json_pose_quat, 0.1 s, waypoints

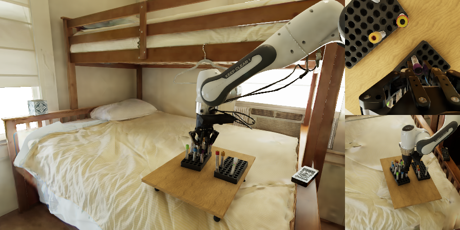R 641 -40 290, 0 0 -100, 47 88 0, 24. Camera 194 599 617, 69 -69 -22, -70 -71 3
{"arm": {"position": [0.641, -0.040, 0.290], "rotation": [0.002, -0.243, -0.970, -0.001], "gripper": 0.024}}

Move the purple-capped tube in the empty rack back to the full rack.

{"arm": {"position": [0.638, -0.040, 0.292], "rotation": [0.002, -0.241, -0.971, 0.000], "gripper": 0.034}}
